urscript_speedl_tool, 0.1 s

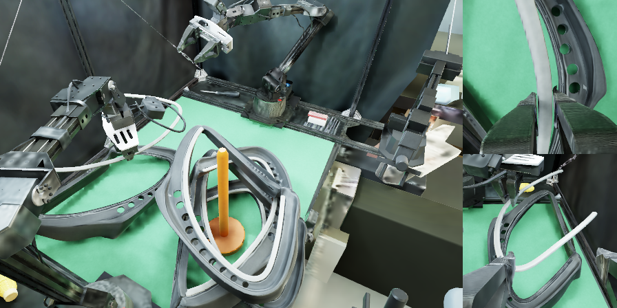R -121 354 806, -66 23 -72, -75 -20 63, 59. L -266 516 550, 1 99 16, 52 14 -85, 11. Camera 723, 0 68 73, 100 -1 0

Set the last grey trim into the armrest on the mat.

speedl(in_tool([-0.048, 0.026, 0.066, -0.02, -0.12, 0.43]), a=5) # right
rq_move(52) # right
speedl(in_tool([-0.054, 0.021, 0.137, -0.33, -0.35, -0.18]), a=5) # left
rq_move(255) # left
